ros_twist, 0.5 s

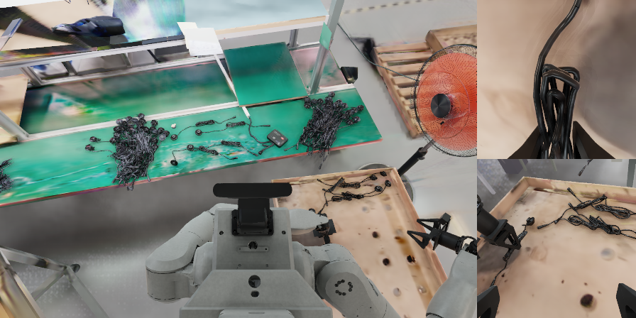R 216 -686 155, 59 65 -49, 59 -76 -29, 89. L 264 -381 -82, 6 -32 -94, -11 94 -33, 23. Camera -94 17 1286, 50 2 -87, 0 -100 -3

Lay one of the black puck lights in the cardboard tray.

right_twist: {linear: {x: 0.000, y: 0.000, z: 0.000}, angular: {x: 0.00, y: 0.00, z: 0.00}}
right_gripper: {position: 0.089}
left_twist: {linear: {x: -0.004, y: 0.000, z: -0.016}, angular: {x: 0.01, y: 0.03, z: 0.00}}
left_gripper: {position: 0.044}
